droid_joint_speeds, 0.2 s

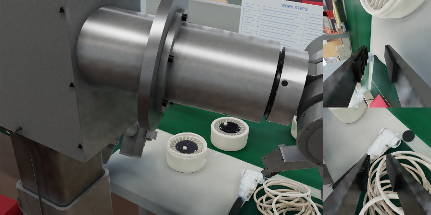R joints 103 -60 -83 -91 52 89 -35, 495 -326 120, 20 56 -80, 79 -58 -20, 24. L joints 60 95 -4 -71 18 102 -13, 472 93 116, 76 15 -63, -62 -10 -78, 25. Torso joints 137. Base. Camera -445 -533 887, 73 46 -51, 53 -85 0

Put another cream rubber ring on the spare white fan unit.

[-0.02, 0.01, 0.01, 0.01, 0.02, -0.01, -0.02, 0.76, 0.00, 0.00, 0.00, 0.00, 0.00, 0.00, 0.00, 0.75, 0.000, 0.000, 0.000, 0.00]
